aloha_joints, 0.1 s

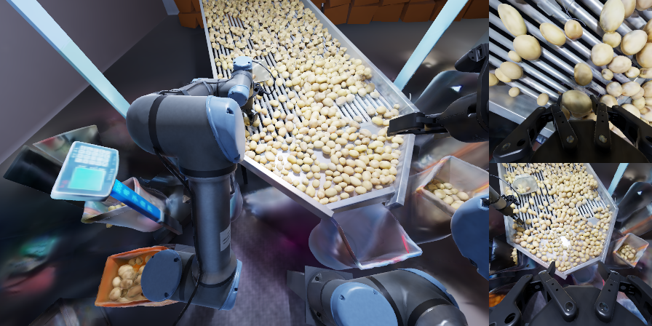R joints -72 -53 -113 -78 81 15, 368 -311 425, 47 -1 -88, 0 -100 2, 88. L joints -89 -129 -79 -63 90 36, 712 132 58, -1 0 -100, -58 -82 1, 60. Camera 68 0 755, 48 13 -87, 15 -99 -7
[-1.557, -2.247, -1.379, -1.091, 1.573, 0.624, 0.69, -1.250, -0.924, -1.965, -1.355, 1.410, 0.263, 1.00]

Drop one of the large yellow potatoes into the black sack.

[-1.557, -2.215, -1.347, -1.152, 1.573, 0.624, 0.23, -1.250, -0.924, -1.965, -1.355, 1.410, 0.263, 1.00]
